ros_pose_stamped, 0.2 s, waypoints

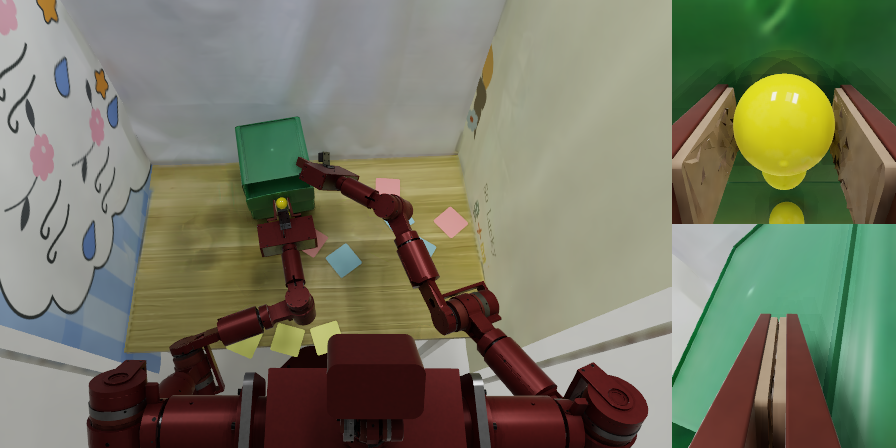R 640 129 233, 60 72 -34, 35 -62 -70, 0. L 541 182 180, 95 20 -23, 20 -98 -1, 30. Camera -1 53 1313, 40 -1 -92, 0 -100 1
right_pose: {position: {x: 0.6395, y: 0.1294, z: 0.2325}, orientation: {x: -0.818, y: -0.013, z: -0.377, w: 0.435}}
right_gripper: {position: 0.0000}
left_pose: {position: {x: 0.5411, y: 0.1818, z: 0.1802}, orientation: {x: -0.782, y: -0.077, z: -0.616, w: 0.065}}
left_gripper: {position: 0.0302}

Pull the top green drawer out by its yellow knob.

right_pose: {position: {x: 0.6398, y: 0.1294, z: 0.2325}, orientation: {x: -0.821, y: -0.013, z: -0.373, w: 0.431}}
left_pose: {position: {x: 0.5174, y: 0.1770, z: 0.1802}, orientation: {x: -0.782, y: -0.077, z: -0.614, w: 0.066}}
left_gripper: {position: 0.0000}
